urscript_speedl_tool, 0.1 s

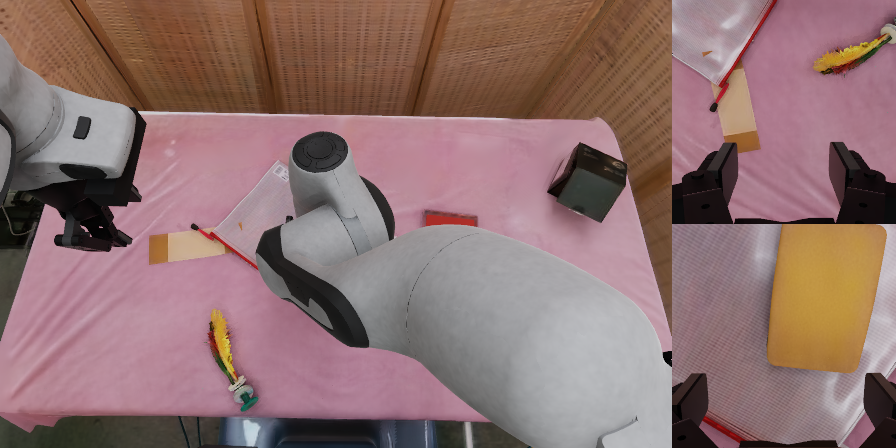R -18 747 255, 0 100 -3, 99 0 -10, 85. L -263 461 195, 0 100 0, -2 0 -100, 50. Camera 851, 1 93 37, 100 -1 0

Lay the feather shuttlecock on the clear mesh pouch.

speedl(in_tool([-0.093, -0.058, 0.004, -0.04, -0.07, -0.26]), a=5) # right
rq_move(0) # right
speedl(in_tool([0.000, 0.000, 0.000, 0.00, 0.00, 0.00]), a=5) # left
rq_move(104) # left
